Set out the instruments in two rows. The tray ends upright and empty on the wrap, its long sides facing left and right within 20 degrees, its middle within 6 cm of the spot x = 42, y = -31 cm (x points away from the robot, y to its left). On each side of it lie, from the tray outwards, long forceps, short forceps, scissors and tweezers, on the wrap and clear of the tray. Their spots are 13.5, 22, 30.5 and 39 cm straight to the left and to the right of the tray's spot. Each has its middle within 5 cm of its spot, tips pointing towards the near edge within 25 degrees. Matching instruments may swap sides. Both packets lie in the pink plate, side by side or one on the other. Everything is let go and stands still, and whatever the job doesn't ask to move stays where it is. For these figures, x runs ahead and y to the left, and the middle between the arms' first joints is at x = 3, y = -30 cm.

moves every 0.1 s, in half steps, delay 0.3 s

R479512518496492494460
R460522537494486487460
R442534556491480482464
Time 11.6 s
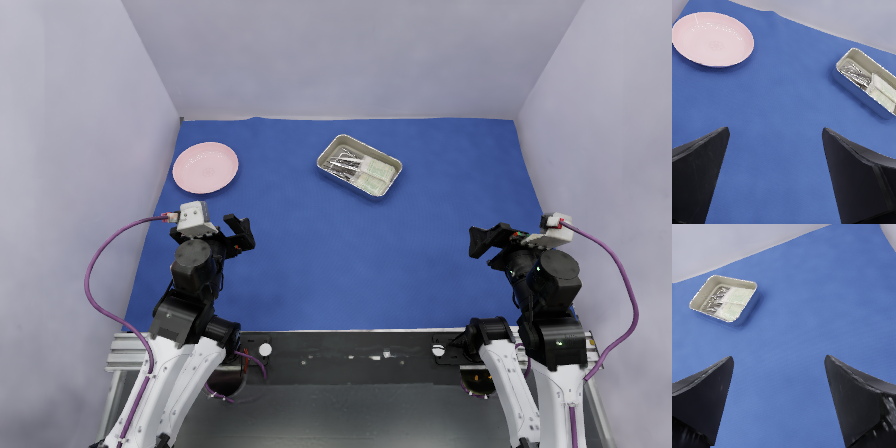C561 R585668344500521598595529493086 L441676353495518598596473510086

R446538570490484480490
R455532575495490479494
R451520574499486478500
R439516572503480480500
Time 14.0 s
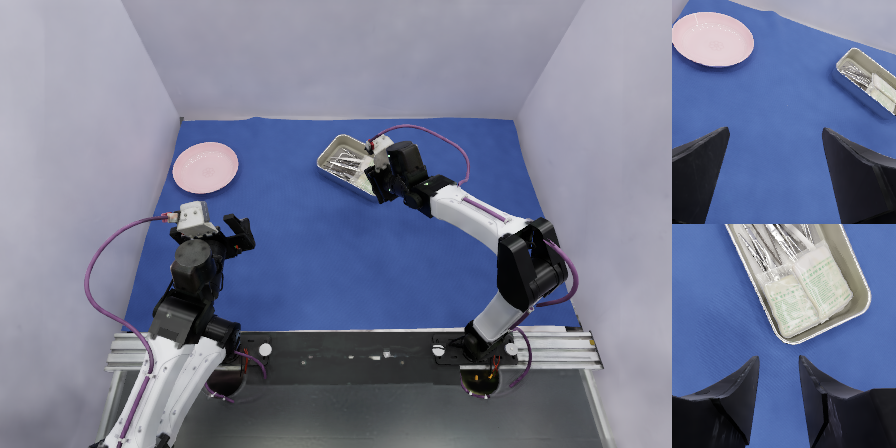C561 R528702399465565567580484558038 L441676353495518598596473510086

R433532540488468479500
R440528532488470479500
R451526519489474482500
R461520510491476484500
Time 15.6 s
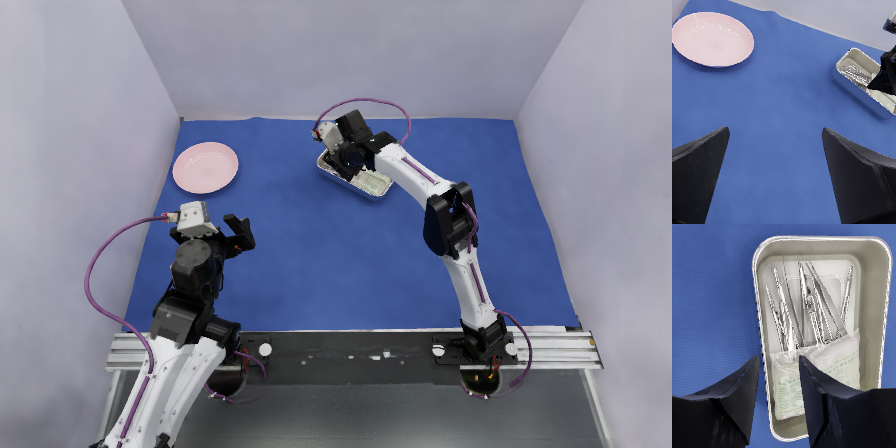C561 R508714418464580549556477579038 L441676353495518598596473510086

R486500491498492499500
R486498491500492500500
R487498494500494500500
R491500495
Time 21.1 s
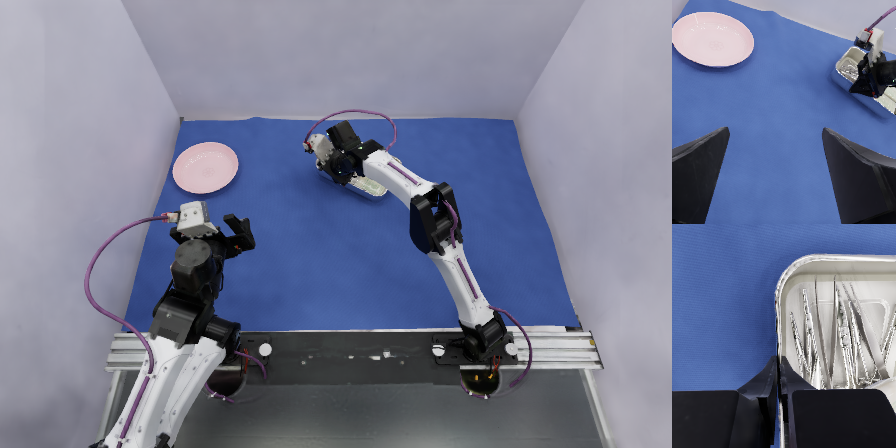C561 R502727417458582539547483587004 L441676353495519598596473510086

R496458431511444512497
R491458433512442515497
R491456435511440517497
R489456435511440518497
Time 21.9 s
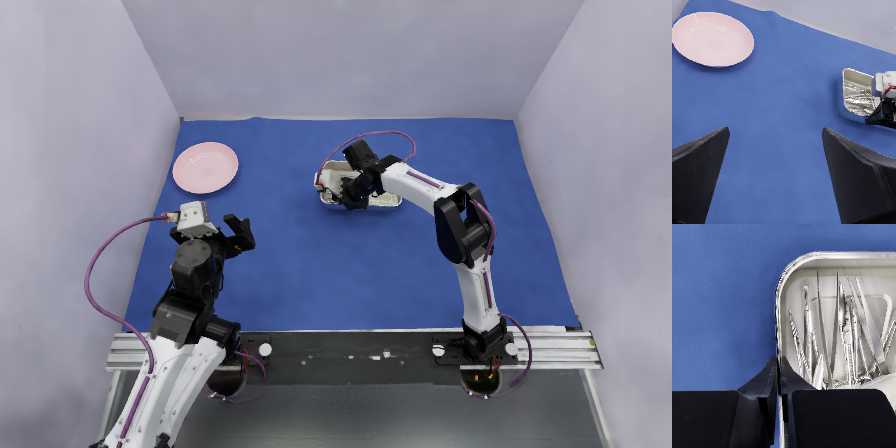C561 R511727391451586512498485599004 L441676353495519598596473510086

R498456434503438522497
R498456434501438522497
R498456434501438522497
R502458433499438521497
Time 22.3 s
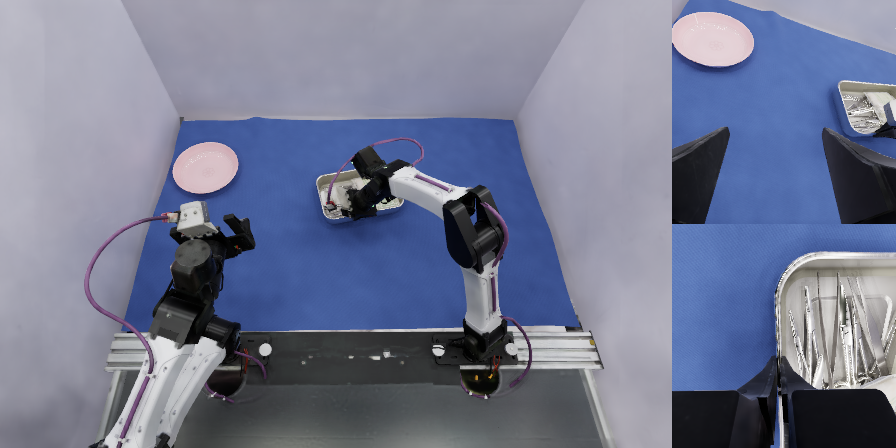C561 R515727382449586497471486595004 L441676353495519598596473510086

R503460431499438521497
R504462434497440520497
R497462446497454520497
R494466451495460520497
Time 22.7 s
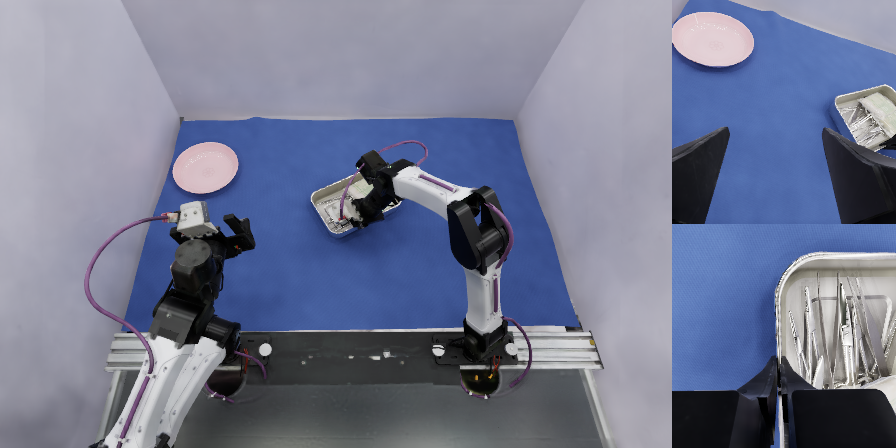C561 R518726374452586482445487583004 L441676353495519598596473510086

R492470457495468520497
R490472461493472519497
R485474469495480520497
R483480475493486519497
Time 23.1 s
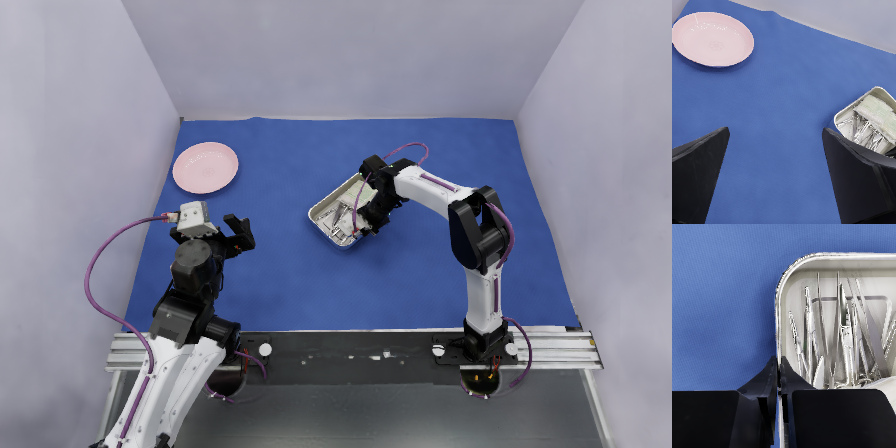C561 R521726369457585471429487569004 L441676353495519598596473510086

R481486481493492519497
R481492483492496516497
R480498485492498516497
R479498486492500516497
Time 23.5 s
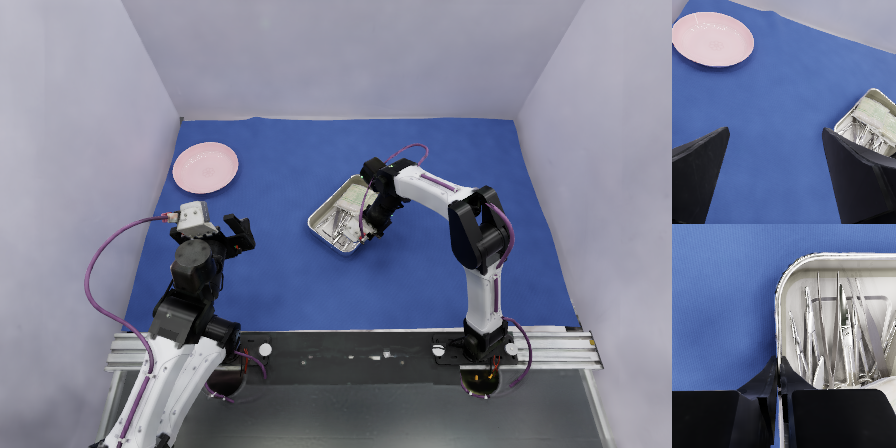C561 R522726366459585467423487562004 L441676353495519598596473510086

R479498486491500514497
R479498486491502514497
R479496486491502514497
R479496486491502514497
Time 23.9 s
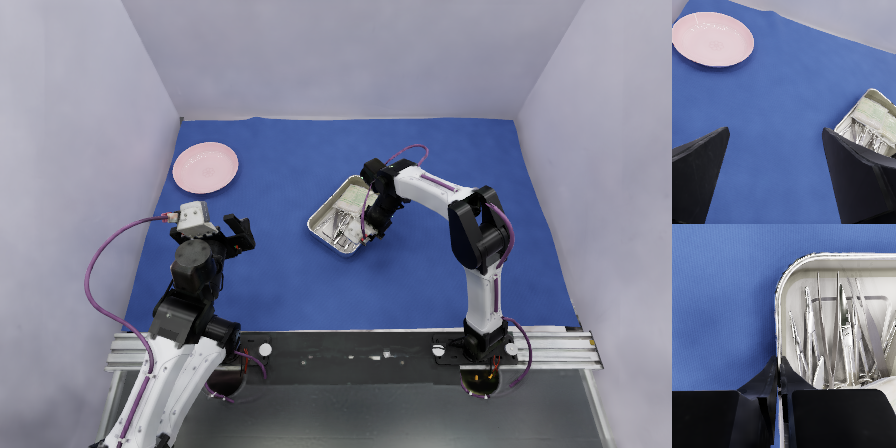C561 R522727366459585467422486561004 L441676353495519598596473510086

R479496486491502514497
R480496485491502514497
R482496485490502511497
R484496486490502511497
R485494488492502510497
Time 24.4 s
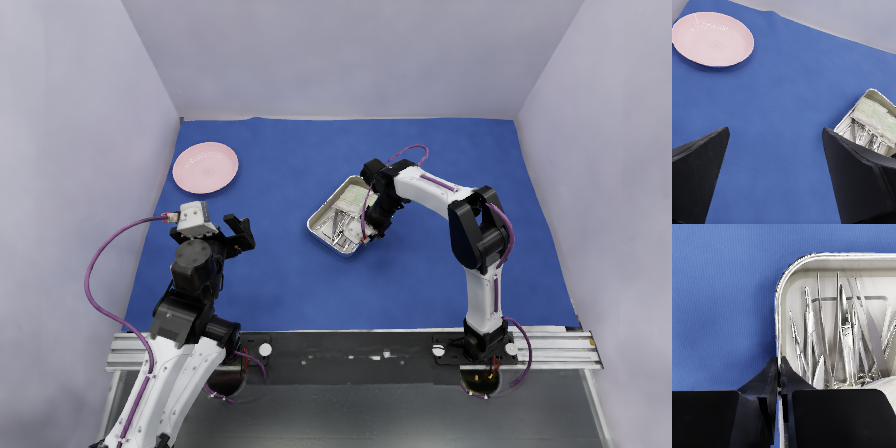C561 R522727366458585466422486561004 L441676353495519598596473510086

R488496492493502508497
R494498494
R497498497
hold
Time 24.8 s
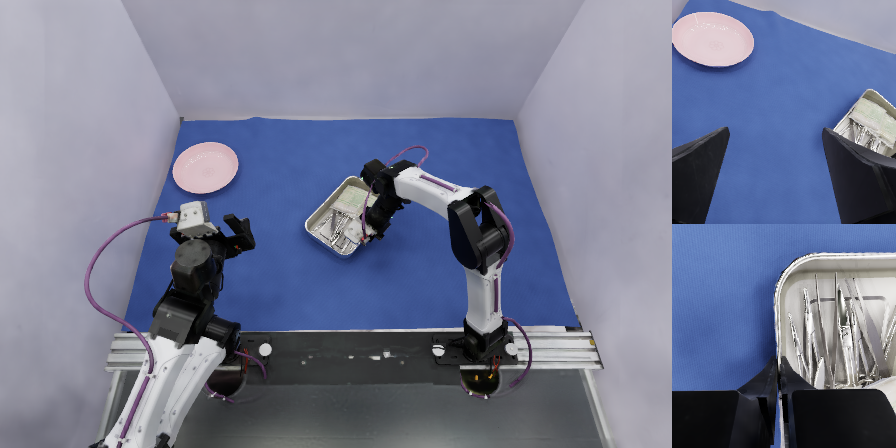C561 R520726365455582464423484561004 L441676353495519598596473510086

hold
hold
hold
hold
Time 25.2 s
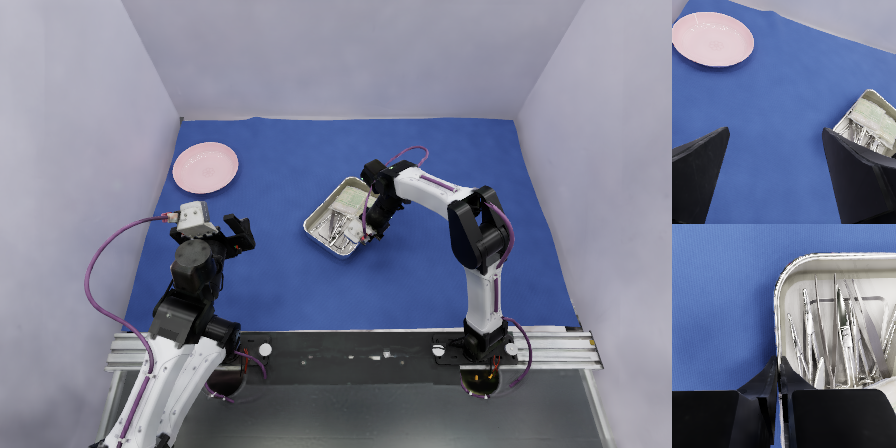C561 R519726364453580463423484562004 L441676353495519598596473510086

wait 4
R502500501500500500535 L500500500500500500460
R500498500499500502535 L500500500500500500460
R502500501500500500529 L500500500500500500464
R508504501 L500500500500500500491
R513478505503500491500 L500500500500500500494
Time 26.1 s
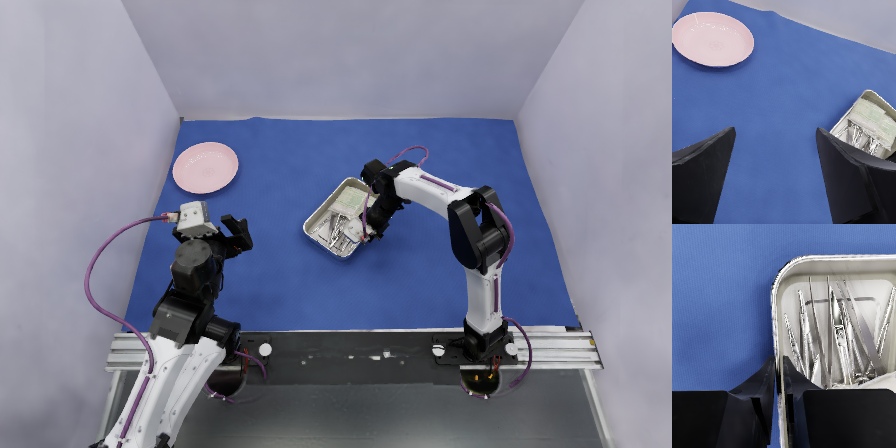C561 R518725364450578463424481562036 L441676353495519598596473510047

R516448508504500489500
R518420508505502487500
R523400508505504487500
R530412500503504486500
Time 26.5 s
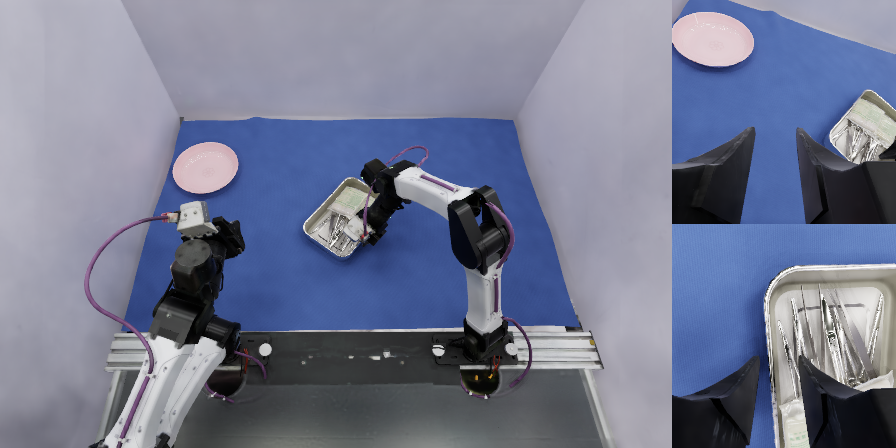C561 R517724364449577462425481563038 L441676353495519598596473510039

R541426497500518487500
R553442495498534487500
R561460494496546488500
R561474496495554490500
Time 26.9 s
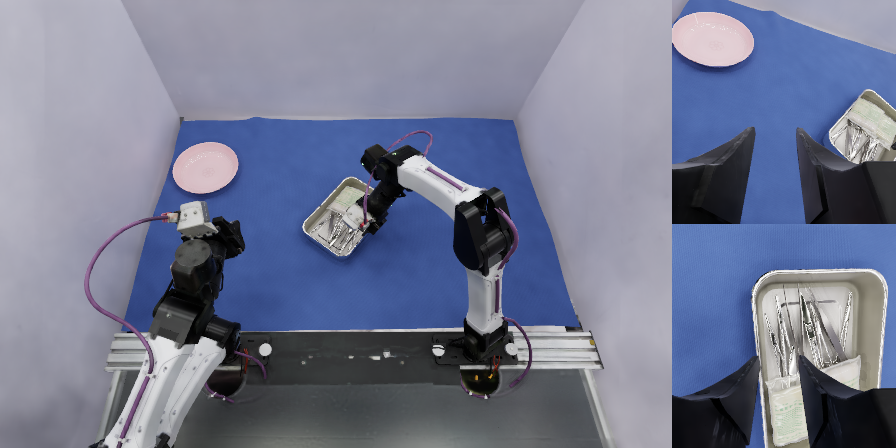C561 R516711366447577465426478563038 L441676353495519598596473510039

R554486504497556490500
R547494512498556493500
R543496517500558494500
R542496519499558496500
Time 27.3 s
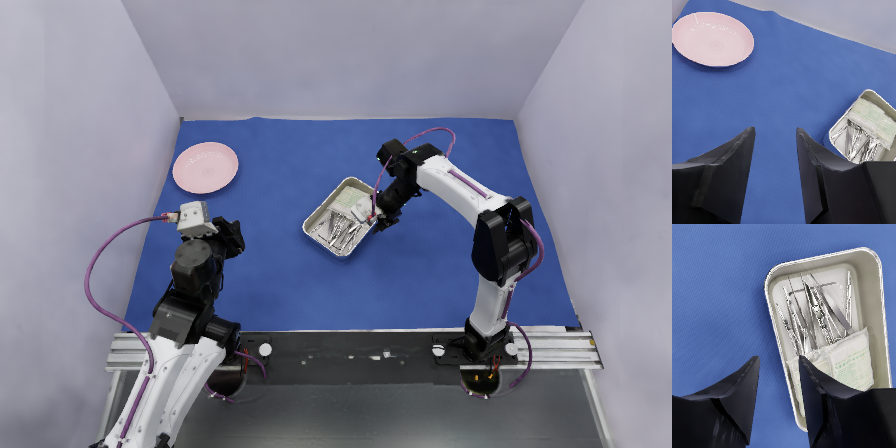C561 R524705364441576473441482579038 L441676353495519598596473510039

R543492521501560496500
R545492524501560496500
R544492526502562494500 L515510512493508502500
R546494526502562494500 L530520523487516506500
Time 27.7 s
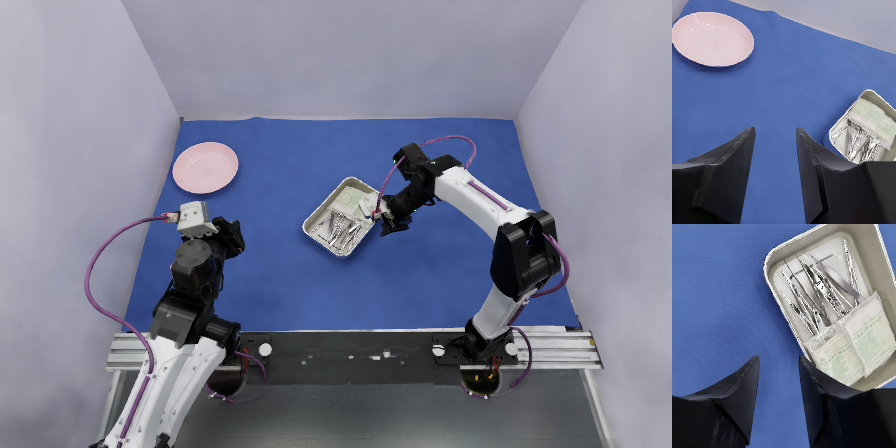C561 R529705364435574486464485592038 L441676353495519598596473510039

R547496529503562492500 L550534539478526509500
R553500531503564491500 L564536548475532510500
R544502532504550489500 L551514537485528507500
R544502532504552489500 L554498540489530507500
